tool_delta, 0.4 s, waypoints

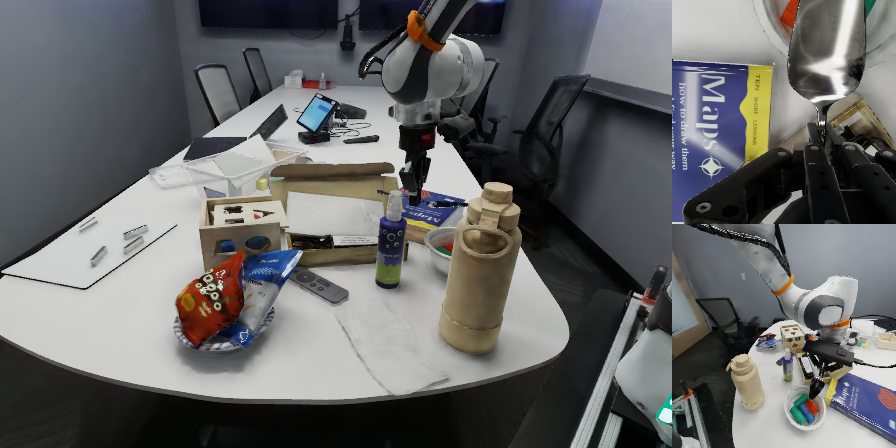R 182 323 811, 8 100 -4, -50 1 -87, 7. Camera 448, 1 43 90, 100 -2 0

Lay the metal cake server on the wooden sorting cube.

R372581464502497520493
